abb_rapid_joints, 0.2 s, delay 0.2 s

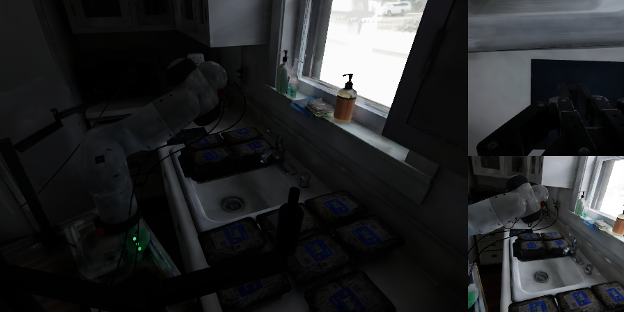R joints -13 65 75 -85 -64 98 -5, 556 406 104, -2 -4 -100, -95 31 1, 16. Camera -92 -675 673, 54 66 -53, 78 -63 0
MoveAbsJ [-12.6,64.7,75.4,-84.8,-63.5,98.5,-4.6], vmax, fine, tool0;
g_MoveTo 15.6;

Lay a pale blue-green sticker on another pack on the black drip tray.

MoveAbsJ [-24.1,59.1,79.8,-93.6,-62.2,95.5,-8.1], vmax, fine, tool0;
g_MoveTo 0.1;
